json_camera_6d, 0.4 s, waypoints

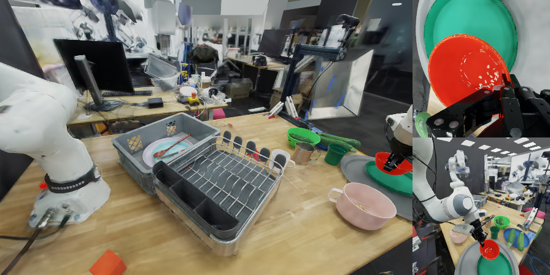R 686 113 620, 29 68 67, -77 58 -26, 4. Camera 520, 2 -83 -55
{"arm": {"position": [0.686, 0.113, 0.620], "rotation": [0.565, 0.438, -0.699, -0.771, 0.583, -0.257], "gripper": 0.004}}

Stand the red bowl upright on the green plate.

{"arm": {"position": [0.733, 0.123, 0.629], "rotation": [0.592, 0.454, -0.665, -0.759, 0.592, -0.272], "gripper": 0.000}}
